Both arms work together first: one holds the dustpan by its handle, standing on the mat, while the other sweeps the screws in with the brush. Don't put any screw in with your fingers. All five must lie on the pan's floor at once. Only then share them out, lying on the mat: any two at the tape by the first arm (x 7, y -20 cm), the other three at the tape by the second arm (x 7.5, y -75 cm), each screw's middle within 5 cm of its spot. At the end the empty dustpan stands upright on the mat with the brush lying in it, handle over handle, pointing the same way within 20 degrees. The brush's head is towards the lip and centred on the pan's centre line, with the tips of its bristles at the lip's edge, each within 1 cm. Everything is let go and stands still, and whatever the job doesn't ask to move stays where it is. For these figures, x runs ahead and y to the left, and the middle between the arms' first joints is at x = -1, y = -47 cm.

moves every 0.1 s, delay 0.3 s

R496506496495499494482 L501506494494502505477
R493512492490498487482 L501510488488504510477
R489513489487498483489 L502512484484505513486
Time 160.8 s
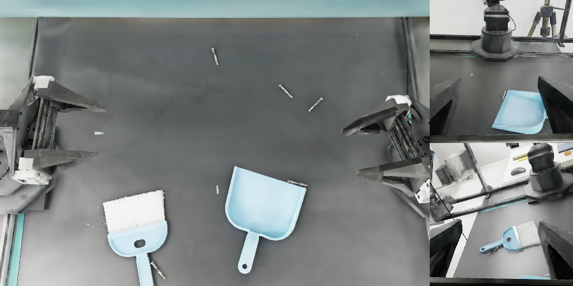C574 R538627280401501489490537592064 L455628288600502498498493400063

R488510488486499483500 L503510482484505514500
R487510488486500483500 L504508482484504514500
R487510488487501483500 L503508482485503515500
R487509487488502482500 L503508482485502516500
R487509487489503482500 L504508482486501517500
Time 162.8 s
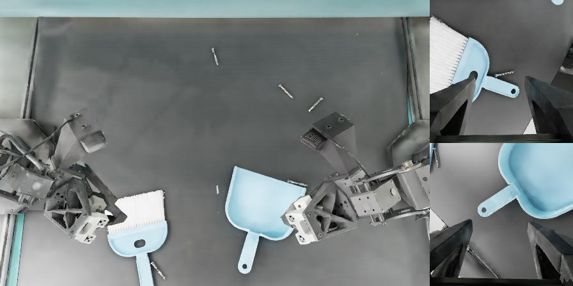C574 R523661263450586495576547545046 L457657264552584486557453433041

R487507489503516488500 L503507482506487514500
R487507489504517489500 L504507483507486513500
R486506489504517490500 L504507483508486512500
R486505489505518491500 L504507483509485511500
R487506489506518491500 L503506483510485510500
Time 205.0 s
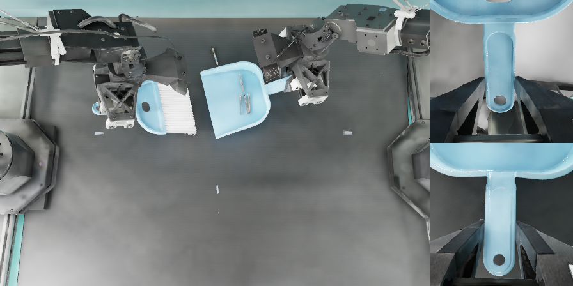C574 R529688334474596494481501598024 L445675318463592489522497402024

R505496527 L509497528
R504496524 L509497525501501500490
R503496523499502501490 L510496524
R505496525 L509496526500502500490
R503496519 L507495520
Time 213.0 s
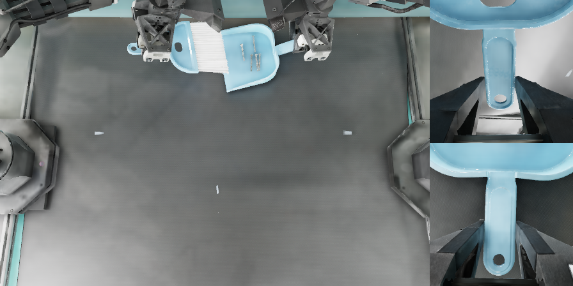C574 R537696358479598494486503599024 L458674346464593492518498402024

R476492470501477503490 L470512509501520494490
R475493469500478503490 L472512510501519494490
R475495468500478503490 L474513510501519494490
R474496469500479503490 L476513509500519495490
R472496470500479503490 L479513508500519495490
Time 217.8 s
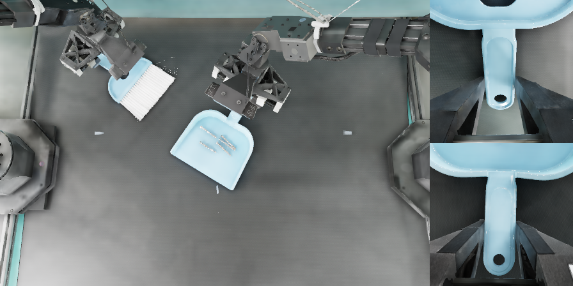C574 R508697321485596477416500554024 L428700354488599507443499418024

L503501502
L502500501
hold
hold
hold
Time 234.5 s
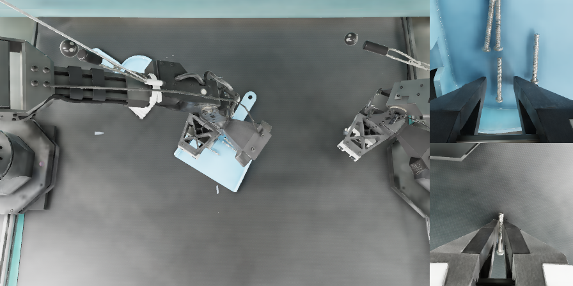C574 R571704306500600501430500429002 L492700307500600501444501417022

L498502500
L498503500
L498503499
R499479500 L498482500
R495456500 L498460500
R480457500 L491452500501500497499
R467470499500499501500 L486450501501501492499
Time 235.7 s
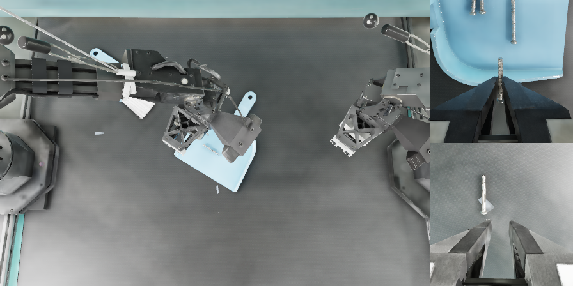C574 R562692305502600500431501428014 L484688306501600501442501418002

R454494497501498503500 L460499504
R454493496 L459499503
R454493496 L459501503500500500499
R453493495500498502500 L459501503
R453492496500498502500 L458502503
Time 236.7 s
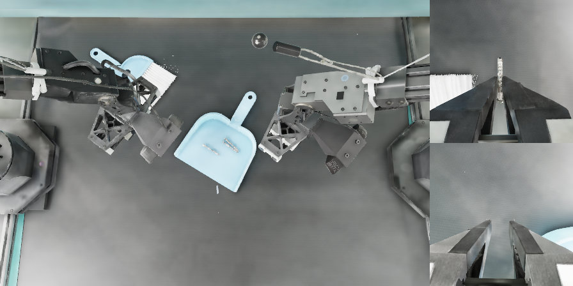C574 R529692303503600500433502425014 L450689307501600501441502419002

R469489495500499504500 L474505502
R469489495500499504500 L474505501500498500499
R469489495500499504500 L473505502500498499499
R477488496500499503500 L481505501
R479488495500500504500 L487507500500498502499
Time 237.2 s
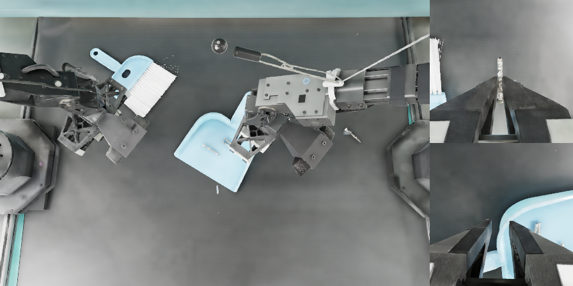C574 R516692302503600500434502425014 L438690308505600503442505419002

R479487496500500504500 L490509500499498503499
R479488495500500504500 L490510500499499504499
R481487496500499504500 L490510500498499504499
R483488496500499504500 L491509500499499504499
R482487496500499504500 L491509500499499504499
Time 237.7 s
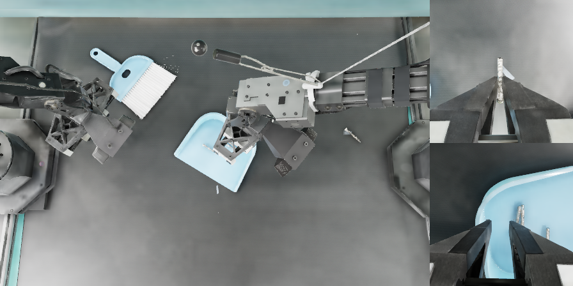C574 R510693302504600500435503424014 L433692308505600503443505418002

R483487495500500504500 L491509499499499504499
R484487495500499504500 L491509499499499504499
R487487495501499504500 L493507500499499503499
R489487496500500504500 L493505500
R491487496500500504500 L494505500
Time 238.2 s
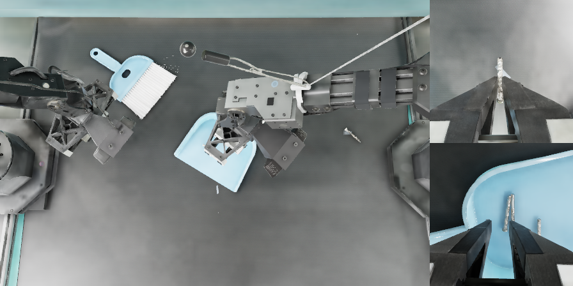C574 R507693302504600500435503424014 L432694308502600502443503418002

R491486497500500504500 L494504499
R491486497500500504500 L494504499
R491486497500500504500 L496503500
R493488497500500504500 L497502500
R495491498500500503500 L498502500
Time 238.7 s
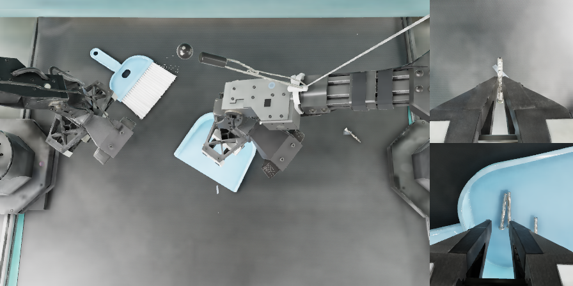C574 R505692301504600500435503424014 L431695308501600501443502418002

R496491499
R498495500
R499497501
hold
hold
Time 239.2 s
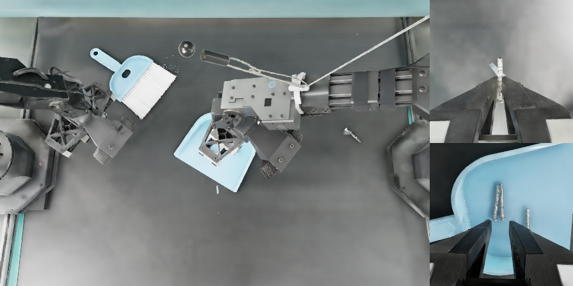C574 R504690301501600500435501424014 L431695308500600501444501417002

hold
R500511501501501500511 L500509500
R501520502501501500511 L499517501
R502524502500501500506 L499518500
R505529501 L499511501
R507528501500501497500 L499504500
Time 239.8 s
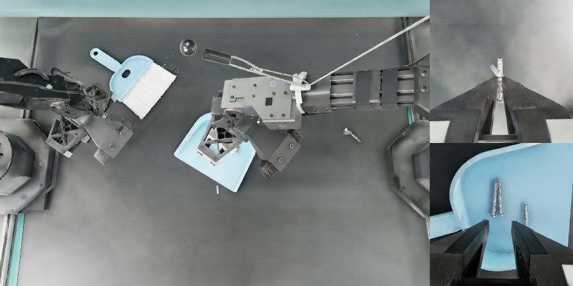C574 R503690301499600501435500424021 L431697308500600501444501417002

R507526501500500496500
R507523501500500496500
R507520501500500496500
R507519501500500496500
R506519501500500496500
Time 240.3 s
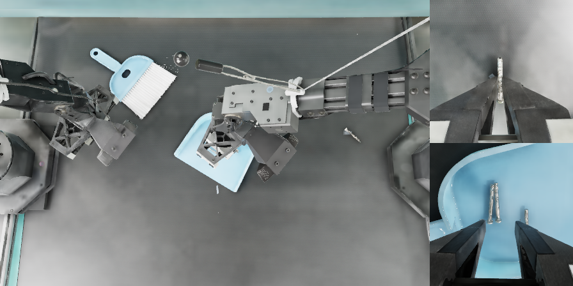C574 R501697301497600501434499425024 L430701308500600501444501417002

R505519500499500497500
R504519501
R505516500499500497500
R506513500500500497500
R506511501500500497500
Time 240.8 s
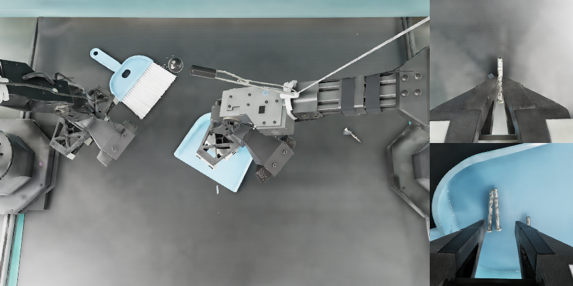C574 R501700301497600501434499425024 L430701308500600501444501417002

R507510500500500497500
R507511501500500497500
R506511501500500497500
R506509501500500497500
R504505500
R502503500
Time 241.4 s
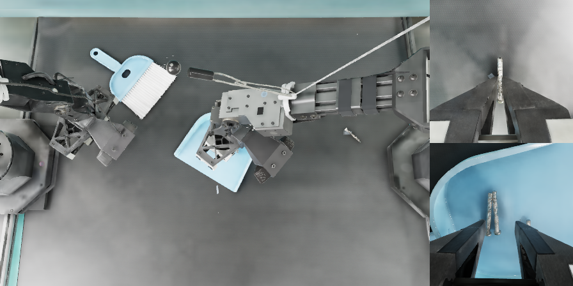C574 R501702301498600501434499425024 L430701308500600501444501417002

hold
hold
hold
hold
hold
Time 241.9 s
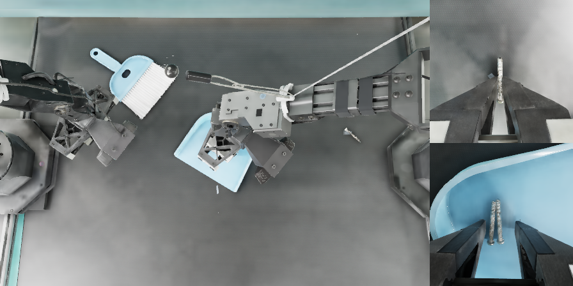C574 R502703301500600501434501425024 L430701308500600501444501417002

R500500500500500500476 L500501500500500500514
R501500501500500500476 L500500500500500500513
R500500500500500500488 L501500500500500500510
R500500500500500500494
R500500500500500500494
R500500500500500500494
L501485500
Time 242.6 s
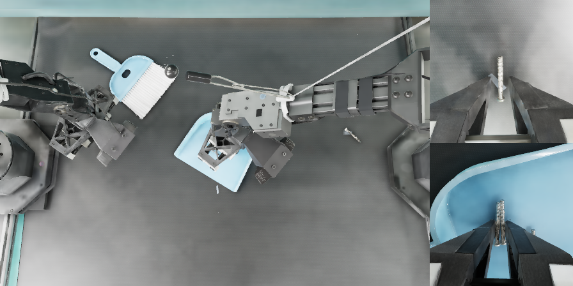C574 R502703301500600501434501425007 L430701308500600501444501417014

L503471500
L506460501
R500485500 L516468500
R500470500 L525478498500499498500
R499460500 L528486497
R503455501500500505494 L533491495
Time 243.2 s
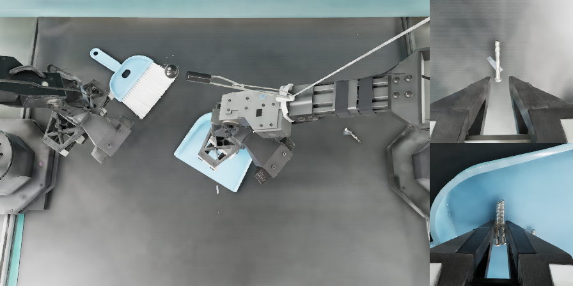C574 R503703301501600501434501425007 L430691308498600501444500417014

R511457502501499507494 L539494495500498499500
R525473502501499505494 L543496494
R533487504 L544496494
R537496505500500501494 L543496494500499499500
R537499506 L544496494
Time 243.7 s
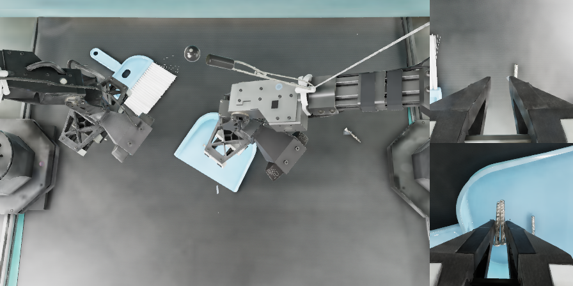C574 R507691300500600501434501424007 L442688307499600501445500416014

R537499506 L544496494500498499500
R537500505 L544495493
R538500504 L544495493
R538502504 L544495493500498498500
R538503504 L544495494
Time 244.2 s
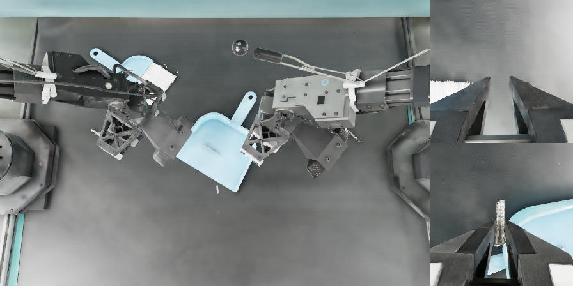C574 R524691301500600501435501424007 L458688304498600501447499415014

R538504504 L544494493
R539504503500502501494 L544493493
R539504503 L544492492500499497500
R538504503500502502494 L544492493500498497500
R536505504500502502494 L543491492501498497500
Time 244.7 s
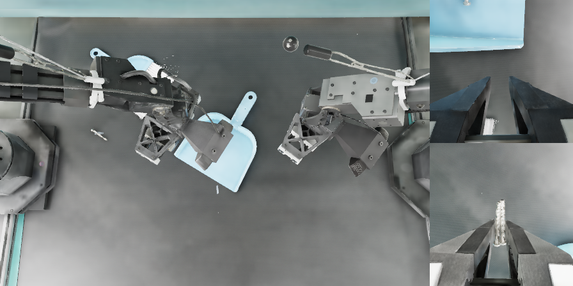C574 R543692302499600501434500425007 L476688302497600501448499414014

R525504503 L531492494
R522505502501502501494 L519492496
R520505501501502501494 L511491498
R520506502500502501494 L508491499
R517505502500502501494 L507491499
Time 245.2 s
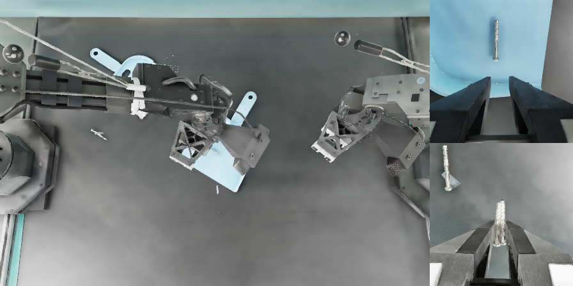C574 R556693303496600502433499426007 L489689300497600501450500414014

R512504502 L507491499
R507506501499501499494 L505492498
R506508501499501497494 L504494499
R506510501499501496494 L502495500
R507511501498501495494 L501496500
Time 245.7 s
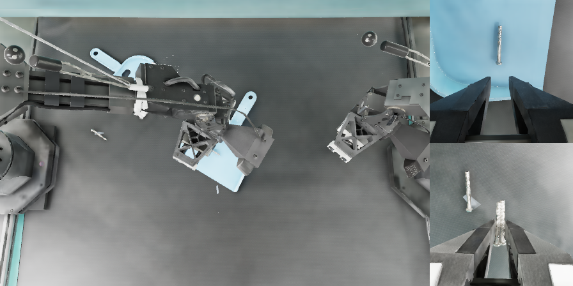C574 R562694303494600503431498428007 L490688300498600501450500413014

R507511502498501496494 L501496500
R507511502499501496494 L501496500
R504508501499501497494 L501497500
R503506500
R502504500
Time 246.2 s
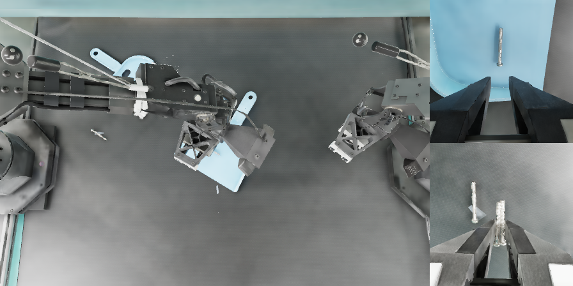C574 R564697304497600501430499428007 L491687300499600501450501413014

R502503501
R502503501
R502503501
R501503501
R501502500
hold
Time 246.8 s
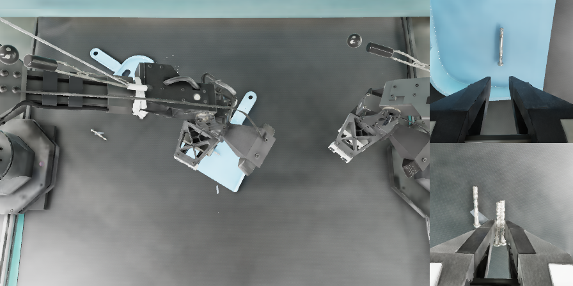C574 R565698304499600501430500429007 L491686300500600502450501413014

hold
hold
R500510500 L499512498499502499507
R500517500 L498522497499503497507
R500519500 L497526497500504497505
R500511500 L495526498500503501500
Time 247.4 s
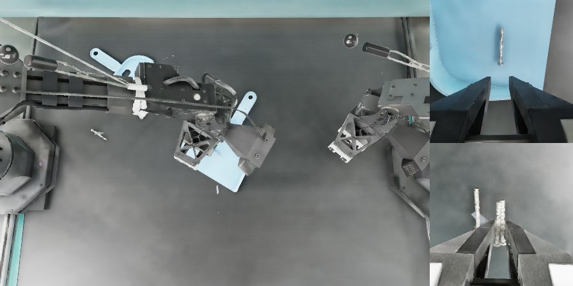C574 R565699304500600501430500429007 L491686299501600501450502413017

R501505499 L495524498500502504500
L493526499499501506500
L494523500500501505500
L494520500500501505500
L496518500500501504500
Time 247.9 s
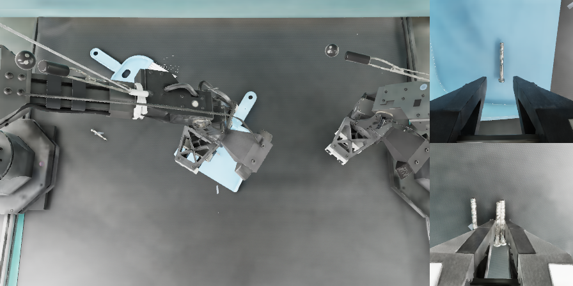C574 R565704304500600501430500429007 L492693299503600501448502415021

L497517500500501503500
L499516500
L500516500
L499514500
L499511500
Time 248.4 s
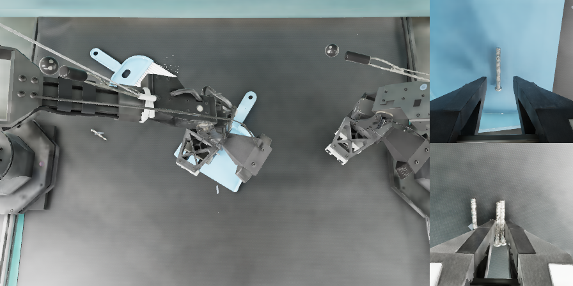C574 R565704304500600501430500429007 L491697299501600501447501415021

L498509500
L498508501
L498509501
L499506501
L499503500
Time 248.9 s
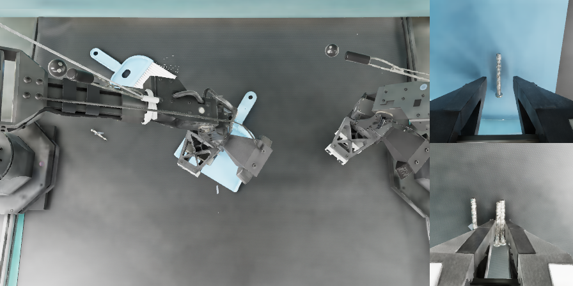C574 R565704304500600501430500429007 L491699298500600501447501415021

L500503501
L500502500
L500502500
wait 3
L500503500
hold
hold
L499502500
L499502500
R500501500500499500514 L500502500500500500479
R500501500500499500509 L500502500500500500479
R501501499500499499506 L499502500499500501490
L498502500
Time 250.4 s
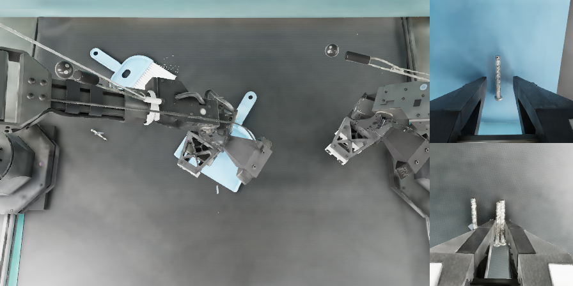C574 R565704304499600500429500429008 L492700299500600501447501415011

L498502501
L498502500
R501480500 L499481500
R501458500 L498460500
R497447501 L494455501500500498499
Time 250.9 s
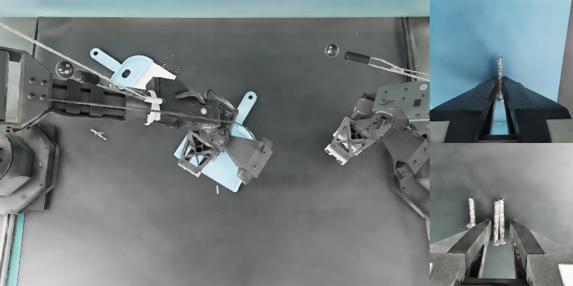C574 R565704304499600500429500429015 L492700299500600501446501416002

R496448501 L490457503501500494499
R496453501 L486466503501501494499
R495469502 L473481504500501497499
R495483502 L465491505500502499499
R495492502 L459496507
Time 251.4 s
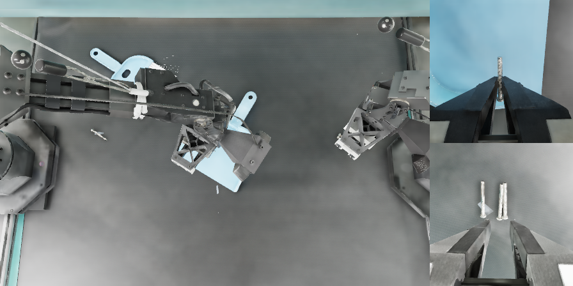C574 R567687303502600500431501428015 L488688298500600501446501416002

R495494502 L458497508500501500499
R495495502 L457499508
R495495502 L457500507500501501499
R496496502 L457501507
R498498501 L456501507
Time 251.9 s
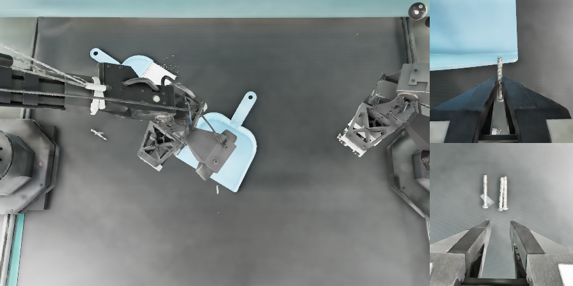C574 R566684303502600500431501428015 L474688299500600501443501418002

L456502507500500499499
L456503506
L456504506
L456504506500499499499
L455505506
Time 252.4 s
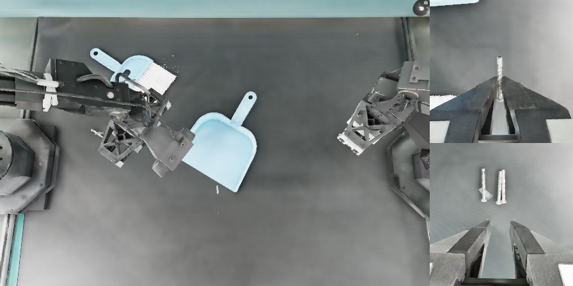C574 R565683303500600500430501428015 L456688301500600501441501419002

L457506505501498498499
L470505503
L474505503500498499499
L475506503
L475506503500497500499
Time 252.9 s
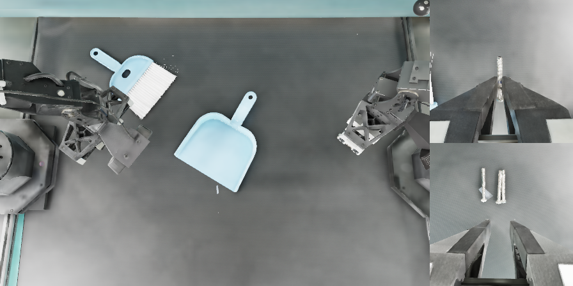C574 R565683304500600500430501428015 L439690303504600502441504419002

L478506502
L484505502
L487507502499498502499
L489509501499498503499
L489511500499498504499
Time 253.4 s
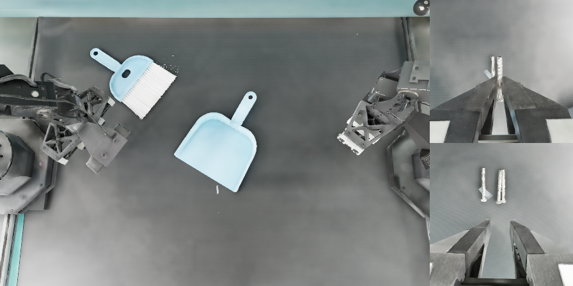C574 R565683304500600500430501428015 L432691304506600502442505419002

L489511500499498505499
L488512500498498506499
L488512500498498506499
L490510501499498505499
L492506500499499503499
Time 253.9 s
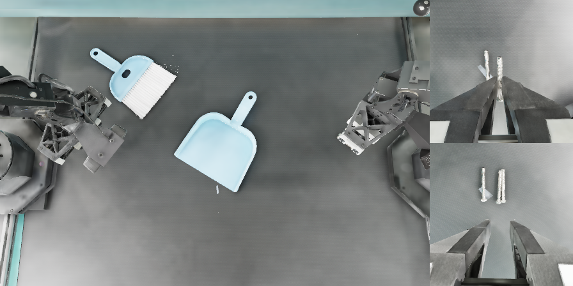C574 R565683304500600500430501428015 L430693304504600502443504418002

L493505500499499503499
L493505500499499503499
L493505500499499503499
L494504500
L494504500
L496502499
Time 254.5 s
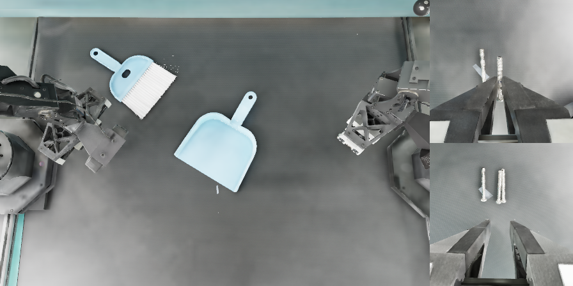C574 R565683304500600500430501428015 L429694304501600501443502418002

L498501500
hold
hold
hold
hold
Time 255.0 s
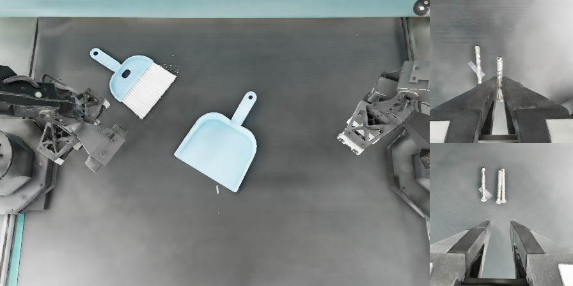C574 R565683304500600500430501428015 L427695304499600500444500417002

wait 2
L500504500
L500507500
L501509501
L501509501501500499499
L501509501
L501509501
L501507500
L501504500
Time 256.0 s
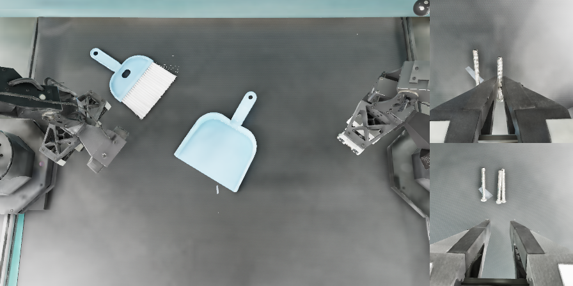C574 R565683304500600500430501428015 L427699304500600501444500417002

hold
hold
hold
L500500500501500500514
L500500500501500500513
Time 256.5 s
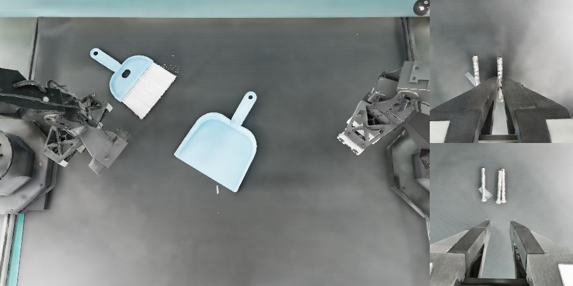C574 R565683304500600500430501428015 L427700304500600501444501417002

L500500500500500500510
hold
hold
hold
L501477502
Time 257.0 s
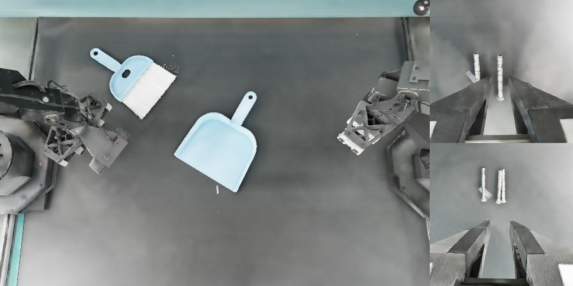C574 R565683304500600500430501428015 L427701305500600501445501417014

L501455504
L505456518499500496500
L506470531498499494500
L507484541497497493500
L507490543497497493500
L507493543496497493500
